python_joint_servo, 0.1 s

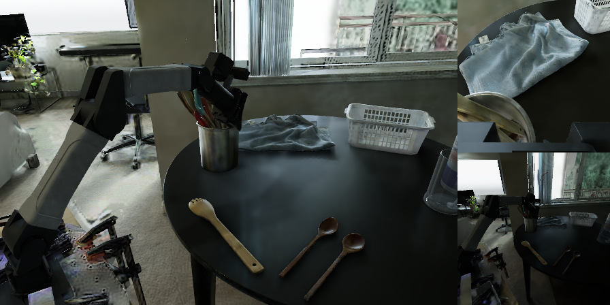R joints 7 135 128 -32 -2 -1, 612 83 154, 76 13 -63, 17 -99 0, 26. Camera 25 -575 518, 58 68 -46, 76 -65 -2
arm.servo_j([0.126, 2.355, 2.235, -0.564, -0.036, -0.023])
arm.gripper.move(0.026)

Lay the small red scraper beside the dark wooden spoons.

arm.servo_j([0.128, 2.363, 2.249, -0.578, -0.033, -0.026])
arm.gripper.move(0.000)
